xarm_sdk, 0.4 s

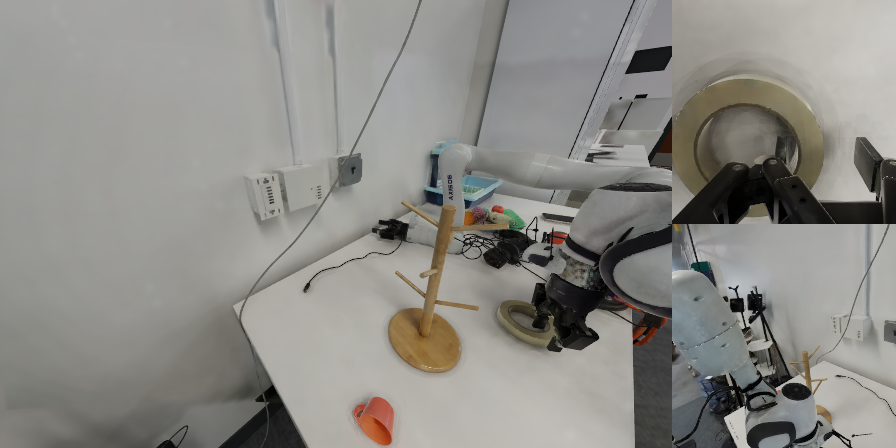R 477 -134 35, 0 1 -100, -60 80 1, 52. Camera 521 409 499, 70 -55 -45, -64 -77 -5
arm.set_servo_cartesian([477.5, -134.2, 35.4, 179.6, 0.4, -142.9])
arm.set_gripper_position(510)

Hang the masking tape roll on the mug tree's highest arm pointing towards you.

arm.set_servo_cartesian([486.8, -133.9, 16.3, 179.8, -0.1, -143.9])
arm.set_gripper_position(508)
